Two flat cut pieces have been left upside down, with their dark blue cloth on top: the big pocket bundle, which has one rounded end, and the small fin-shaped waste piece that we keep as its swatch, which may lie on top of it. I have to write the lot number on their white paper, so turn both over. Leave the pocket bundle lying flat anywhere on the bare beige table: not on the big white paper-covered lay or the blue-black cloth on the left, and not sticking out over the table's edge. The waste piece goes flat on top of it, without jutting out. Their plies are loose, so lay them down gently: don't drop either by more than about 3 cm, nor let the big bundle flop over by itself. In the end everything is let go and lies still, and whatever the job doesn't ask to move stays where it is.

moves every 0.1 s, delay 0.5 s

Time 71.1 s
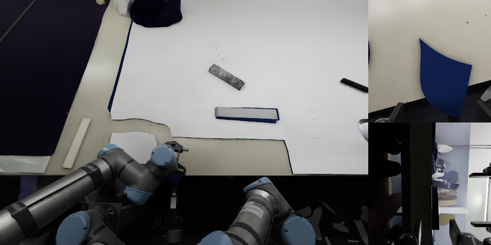C566 R485717259501500600500400500038 L480701278501600499596499473088

R500500509500500500473 L401467559504509494500
R500500505500500500473 L397466553504509494500
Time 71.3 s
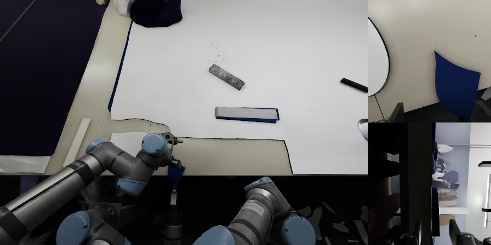C566 R485717263501500600500400500034 L473695286503600498596497471088

R500500503500500500473 L393465544506509494500
L390464537506509495500
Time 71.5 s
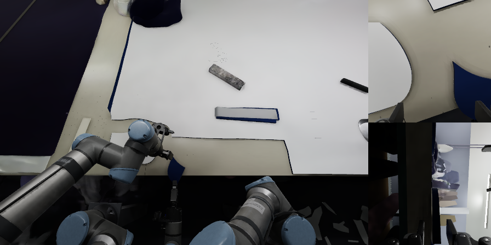C566 R485717267501500600500400500029 L464691296505600498594495468088

R499500501500500500488 L387464528508508495500
L386464520509508496500
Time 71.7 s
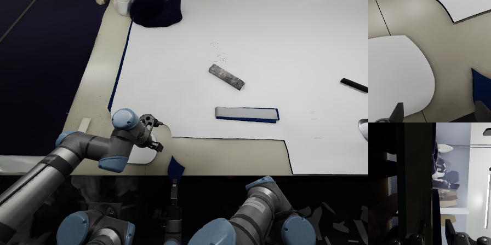C566 R485717269501500600500400500028 L450687306509600499593492464088

L385463510510508497500
L384463502510508498500
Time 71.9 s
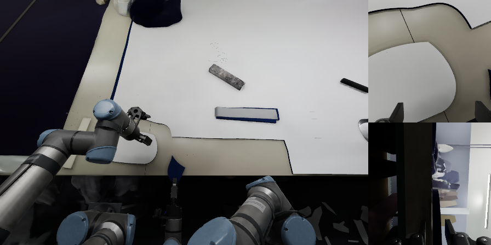C566 R485717269501500600500400500020 L441684311511599500591490461088

R500497500 L385462493511508500500
R500493500 L386462485512508501500
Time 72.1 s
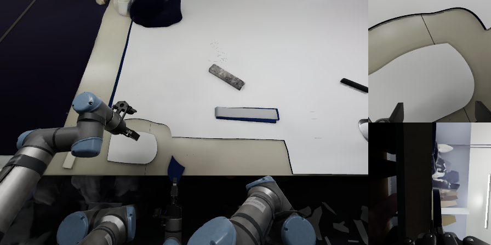C566 R485717269501500600500400500004 L425678316514599503589489456088

R500485500 L394464479512508502500
R500478500 L402467475511507503500
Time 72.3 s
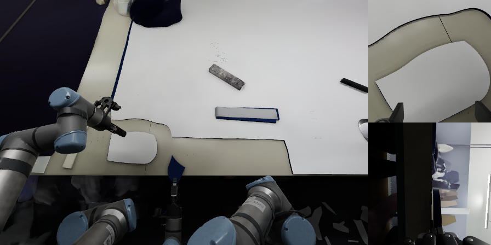C566 R485717270501500600500400500004 L411674319516599506588489453088

R501477500 L422473477509506503500
R501479500 L440479480507504502500
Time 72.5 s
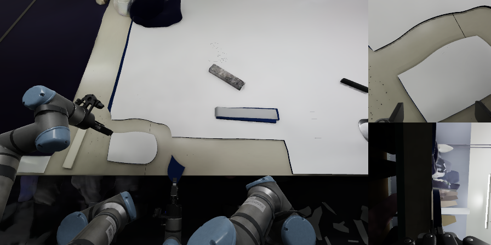C566 R485717270501500600500400500004 L397670319517598509586490450088

R501485500 L461486486505503502500
R501490500 L477491491503502501500
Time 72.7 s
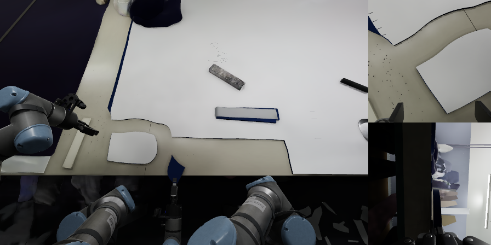C566 R485716269501500600500400500004 L383665317517598514584493446088

R501495500 L487494496
R501497500 L494497498
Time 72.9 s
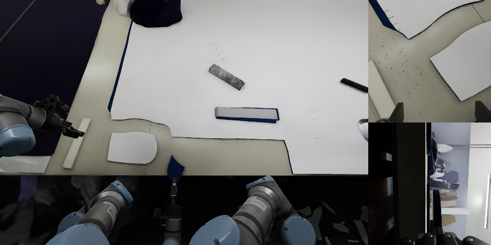C566 R485713269501500600500400500004 L372662314516597518583496444088

L497498500
L498498500
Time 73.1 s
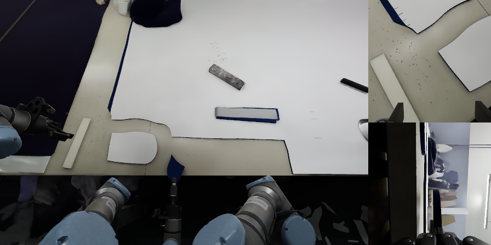C566 R485711269501500600500400500004 L367660312516597519582498443088

hold
hold
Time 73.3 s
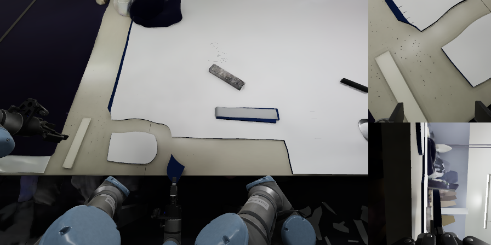C566 R485710269501500600500400500004 L363659311516597521581499442088

hold
hold
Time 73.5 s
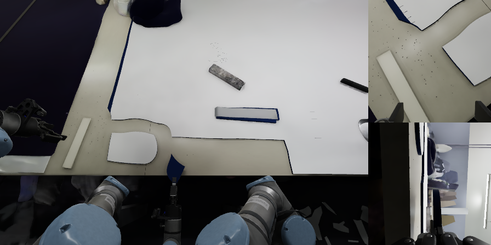C566 R485709270501500600500400500004 L362658311516597521581500441088

hold
hold
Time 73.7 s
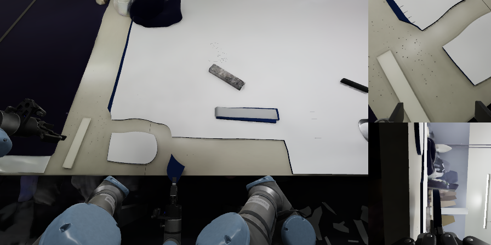C566 R485709270501500600500400500004 L362658311515597521581500441088

R499497502497500503497
R499493505494501506497
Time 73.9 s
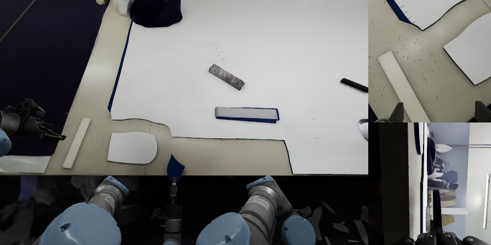C566 R485709270501500600500400500003 L362658311515597521581500441088

R496484513486502514497
R493476520480504521497
R484468531471505530497
R476463540464507537497
R465461549460507542497
R456460555457508545497
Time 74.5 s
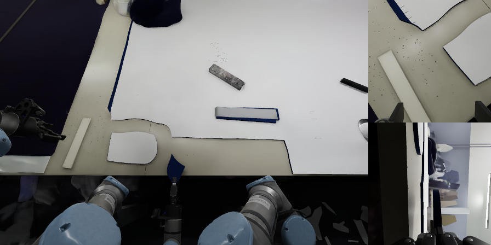C566 R485708270502502600502400502003 L362658311515597521581500441088

R445461561456508547497
R435461565455508549497
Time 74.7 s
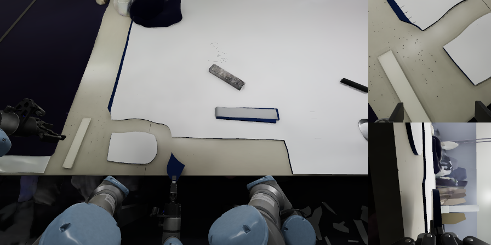C566 R485706272503510599510401510003 L362658311515597521581500441088

R427464567454508550497
R420465567454507551497
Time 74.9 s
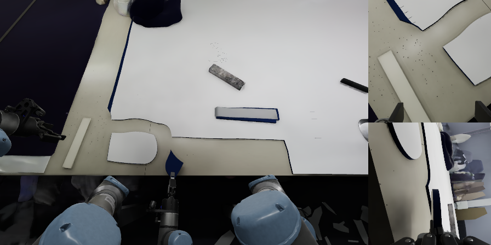C566 R482702277503529596528408527003 L362658311515597521581500441088

R418470563455507551497
R419475559456507550497
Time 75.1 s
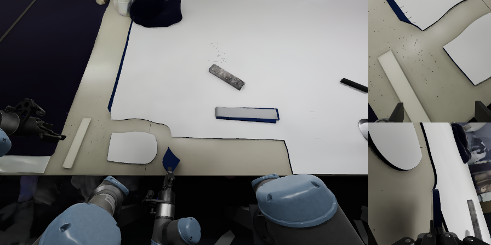C566 R478699282502541591540416537003 L362658311515597521581500441088

R423483551456508549497
R428488545456508548497
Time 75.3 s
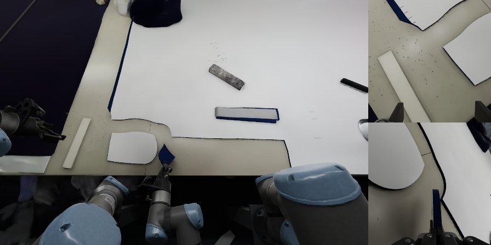C566 R470695291494561579560439552003 L362658311515597521581500441088

R437495535456508548497
R445500527456508547497
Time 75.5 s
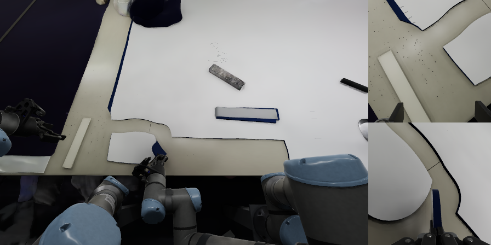C566 R460691298483573566573464559003 L362658311515597521581500441088

R457507516456508547497
R467512508456508546497
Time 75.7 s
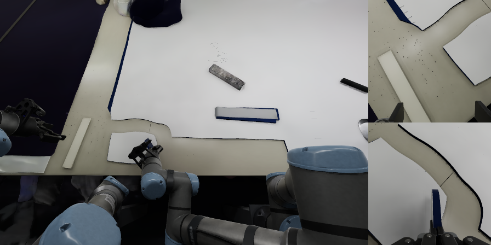C566 R450689305469579552579491560003 L362658311515597521581500441088

R478518501461507540497
R487521497466506535497
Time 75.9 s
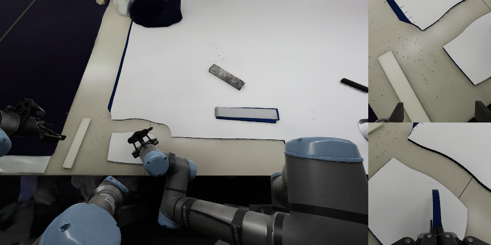C566 R442688310454580539580519557003 L362658311515597521581500441088

R493525496475504525497
R497526496483503517497
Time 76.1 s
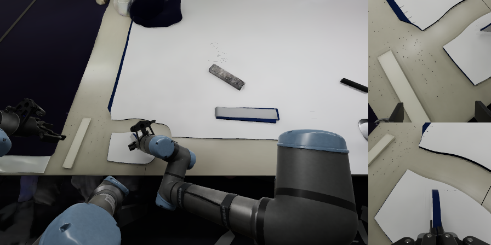C566 R435689313440575526576544548003 L362658311515597521581500441088

R499526498490502510497
R500525499494501505497
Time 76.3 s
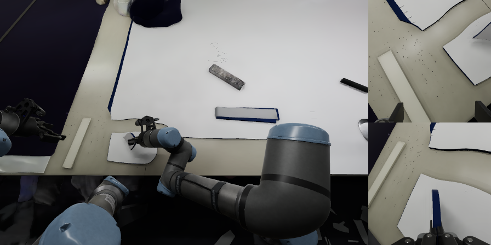C566 R431690313427566515567566535003 L362658311515597521581500441088

R501521501497501503497
R501517501
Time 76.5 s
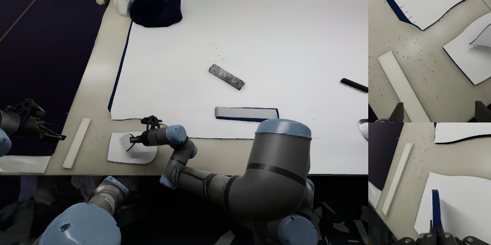C566 R429693313418557509557578524003 L362658311515597521581500441088

R501511501
R500507501
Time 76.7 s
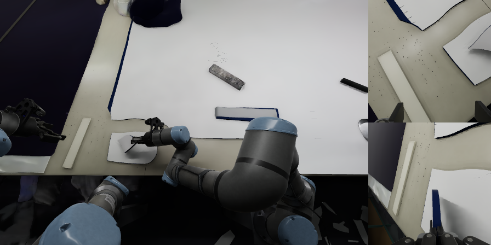C566 R429695312416553507553582519003 L362658311515597521581500441088

R500505502
R500503502
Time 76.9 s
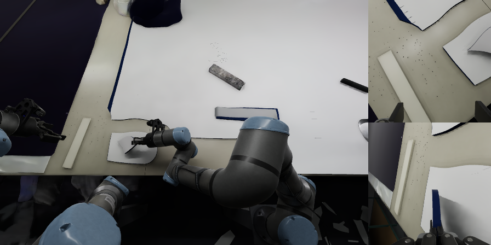C566 R429698312414551505551584517003 L362658311515597521581500441088

R500502502
R500502502
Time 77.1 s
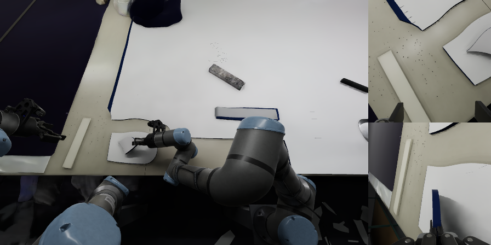C566 R429700312414550505551585516003 L362658311515597521581500441088

R500502501
R500501501
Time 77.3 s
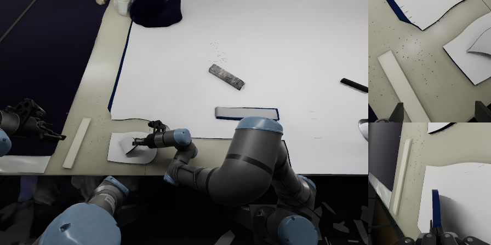C566 R429701312414550505550585516003 L362658311515597521581500441088

hold
hold
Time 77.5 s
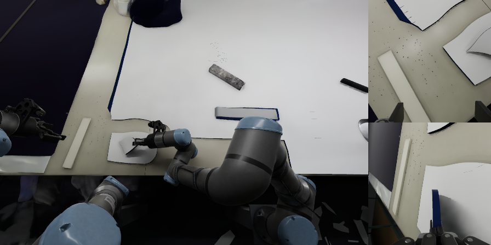C566 R429701312414550505550585516003 L362658311515597521581500441088

hold
R501501500500500500514
R502502500
R505504501500500500509
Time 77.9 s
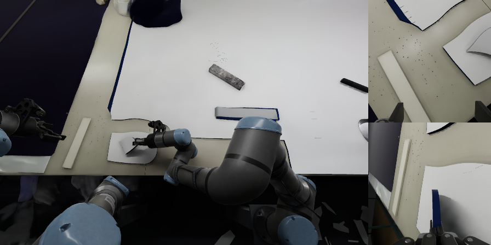C566 R429701312414550505550585516003 L362658311515597521581500441088

R507506502500500500509
R510509502500500499510
R511511503500500499508
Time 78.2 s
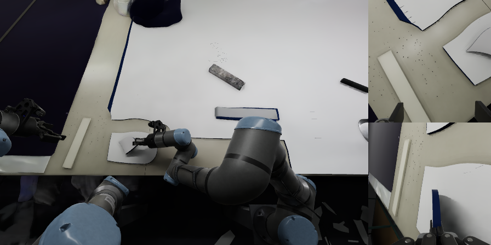C566 R429701312414550505550585516003 L362658311515597521581500441088

R513513503500500500525
R513513503500499500524
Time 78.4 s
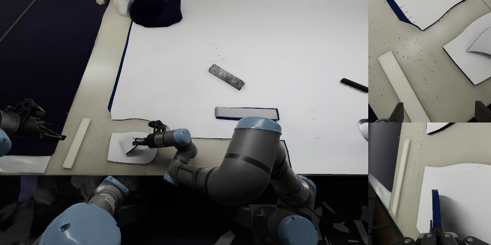C566 R429702312414550506550585516015 L362658311515597521581500441088

R513512503500499500520
R513511503500499500519
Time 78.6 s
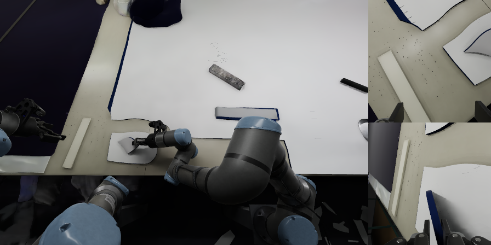C566 R430702313414550506550585515013 L362658311515597521581500441088

R514508503500500500509
R515506504500500500509
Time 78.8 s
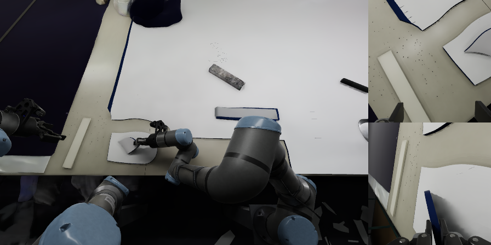C566 R431703313414550506551585515019 L362658311515597521581500441088

R518502504
R520500505
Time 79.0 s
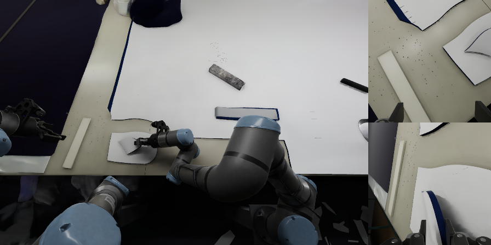C566 R433705313414550506551585515031 L362658311515597521581500441088

R524489506
R527478508
